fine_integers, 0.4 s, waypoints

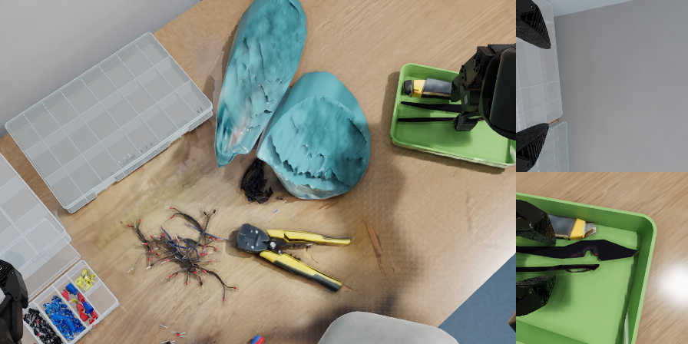R 345 -626 19, 14 -12 -98, -75 64 -18, 41. L 595 228 231, 96 -14 -26, -14 -99 0, 92. Camera 153 45 1126, 29 -25 -92, -65 -76 0
34503,-62615,1949,-12805,27744,-2509,4125,59500,22817,23064,24183,-1758,18567,9240

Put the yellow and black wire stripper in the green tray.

34467,-62628,3562,-12876,27688,-2391,5052,59500,22817,23064,24183,-1758,18567,9240
